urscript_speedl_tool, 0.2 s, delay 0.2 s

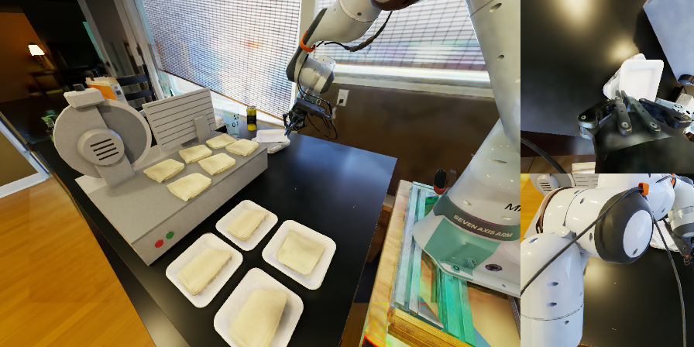R 117 397 862, -44 90 -4, -90 -44 2, 7. Camera 473, -2 59 80, 100 4 0

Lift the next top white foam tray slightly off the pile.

speedl(in_tool([0.000, 0.000, 0.000, 0.02, 0.01, 0.00]), a=5)
rq_move(236)
